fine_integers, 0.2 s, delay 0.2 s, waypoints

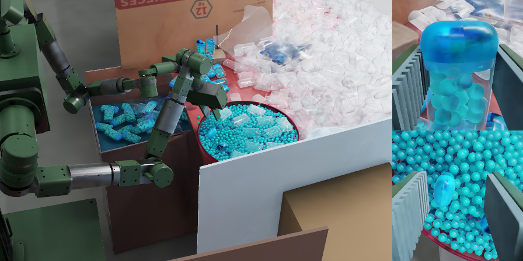R 587 -60 139, 35 10 -93, 69 -70 18, 33. L 651 272 109, 86 43 -28, 49 -84 24, 36. Camera 173 -1547 1461, 17 72 -67, 97 -24 0
58654,-5997,13907,28002,12014,5682,3324,65130,27240,10893,-22698,-8468,-18012,3583

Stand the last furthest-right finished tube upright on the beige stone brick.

58693,-6080,13800,28012,12038,5739,3266,61313,37874,10002,-19513,-6819,-19022,968
